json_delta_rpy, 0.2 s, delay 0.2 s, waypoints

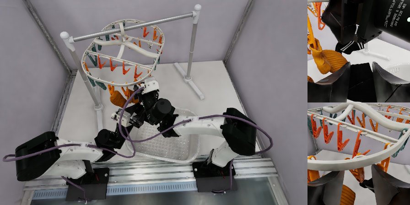R 309 20 336, 92 29 26, 30 -95 0, 43. L 229 30 263, 77 -53 34, -56 -83 -1, 38. Camera -174 -26 881, 56 -1 -83, -5 -100 -3

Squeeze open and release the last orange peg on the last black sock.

{"right": {"position": {"x": 4.0, "y": -0.9, "z": -7.9}, "rotation": {"roll": -0.4, "pitch": -1.0, "yaw": -1.0}, "grip": 0.49}, "left": {"position": {"x": -11.0, "y": 8.9, "z": -0.3}, "rotation": {"roll": -0.4, "pitch": -0.5, "yaw": 0.4}, "grip": 0.00}}
